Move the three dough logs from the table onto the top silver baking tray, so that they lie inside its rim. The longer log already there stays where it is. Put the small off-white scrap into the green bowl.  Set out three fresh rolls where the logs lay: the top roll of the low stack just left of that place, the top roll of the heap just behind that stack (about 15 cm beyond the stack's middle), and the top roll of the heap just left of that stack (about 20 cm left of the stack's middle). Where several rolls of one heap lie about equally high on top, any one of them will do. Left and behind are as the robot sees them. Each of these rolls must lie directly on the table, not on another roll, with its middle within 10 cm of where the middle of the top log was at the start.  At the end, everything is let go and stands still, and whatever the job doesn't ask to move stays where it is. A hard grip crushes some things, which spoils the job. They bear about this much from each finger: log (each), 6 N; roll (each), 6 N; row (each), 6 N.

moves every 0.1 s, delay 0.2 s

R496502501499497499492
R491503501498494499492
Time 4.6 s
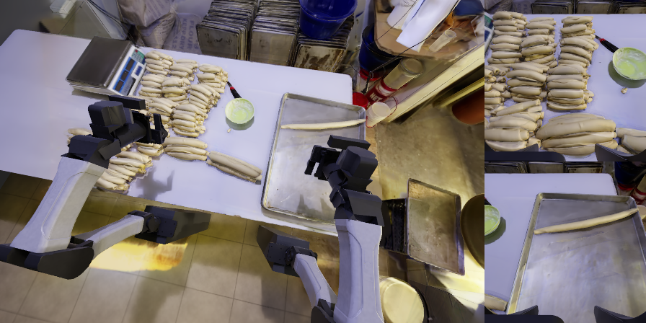C571 R566647298513568572599500483073 L417647332515568572598499481074

R483506502495489497500
R474510503492484496500
R467514503489479495500
R465520501486477495500
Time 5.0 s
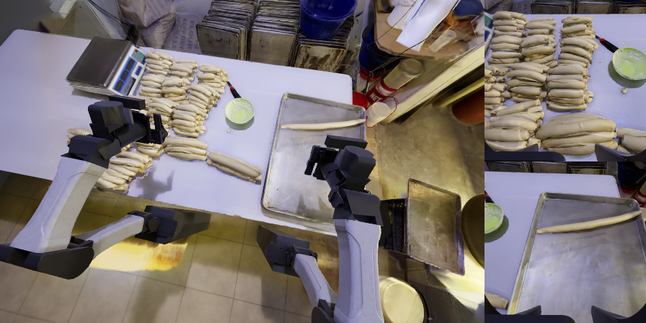C571 R564647299510568573599498488066 L417647332515568572598499481074

R465524498484476495500
R465524497484476494500
R465523496484476494500
R464522496485475494500
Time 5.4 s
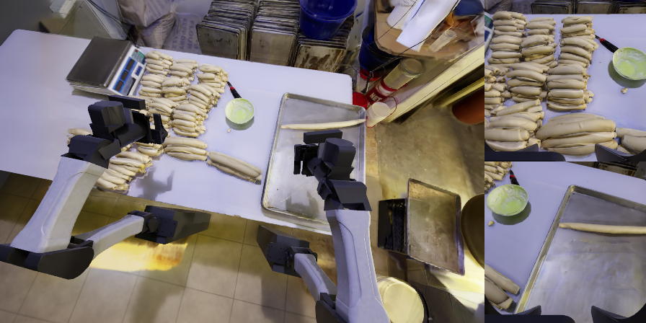C571 R553649301499573568599492510066 L417647332515568572598499481074

R465522495485475494500
R466522495484475494500
R466522495484475494500
R466522495484475494500
